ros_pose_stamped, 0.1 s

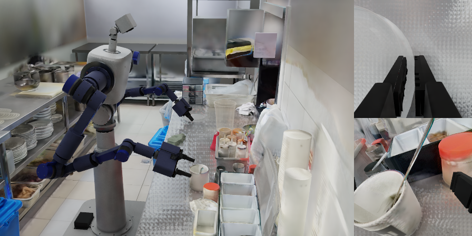R 454 -425 123, 94 1 -34, -10 -94 -31, 82. L 406 454 21, 67 -14 -73, -22 -98 -2, 6. Camera 539 -1776 843, -10 93 -34, 99 10 0
right_pose: {position: {x: 0.4545, y: -0.4251, z: 0.1234}, orientation: {x: -0.808, y: 0.133, z: -0.564, w: 0.100}}
right_gripper: {position: 0.0816}
left_pose: {position: {x: 0.4063, y: 0.4538, z: 0.0205}, orientation: {x: 0.925, y: -0.106, z: 0.364, w: 0.034}}
left_gripper: {position: 0.0062}

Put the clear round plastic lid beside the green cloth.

right_pose: {position: {x: 0.4545, y: -0.4251, z: 0.1235}, orientation: {x: -0.808, y: 0.134, z: -0.565, w: 0.100}}
left_pose: {position: {x: 0.4062, y: 0.4538, z: 0.0206}, orientation: {x: 0.925, y: -0.103, z: 0.363, w: 0.032}}
left_gripper: {position: 0.0000}
